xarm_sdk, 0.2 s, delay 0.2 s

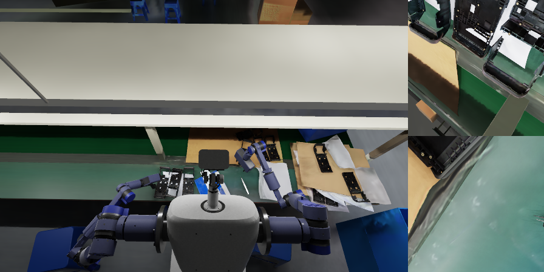R 473 -228 69, 7 5 -100, -83 -54 -9, 80. L 346 331 144, 46 -51 -73, -8 79 -61, 80. Camera -94 32 1398, 52 0 -85, 1 -100 0
right.set_servo_cartesian([473.0, -228.5, 68.8, -175.0, 0.2, -56.9])
right.set_gripper_position(824)
left.set_servo_cartesian([346.0, 330.7, 144.3, -140.2, 19.1, -159.1])
left.set_gripper_position(830)

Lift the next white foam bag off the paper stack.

right.set_servo_cartesian([538.2, -440.9, 81.2, -167.2, -0.3, -85.7])
right.set_gripper_position(834)
left.set_servo_cartesian([346.1, 330.8, 144.3, -140.2, 19.1, -159.1])
left.set_gripper_position(822)
